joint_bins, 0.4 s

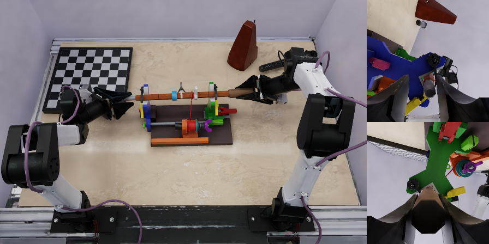R joints -6 110 84 -58 -46 78, 383 -198 140, 15 70 -70, -97 -4 -24, 28. L joints 3 95 33 39 46 -89, 372 181 125, 69 -68 -27, 37 1 93, 36. Camera -165 -13 957, 48 1 -88, 0 -100 -1

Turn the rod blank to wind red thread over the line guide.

128 141 147 102 130 127 51 129 166 118 228 129 123 104
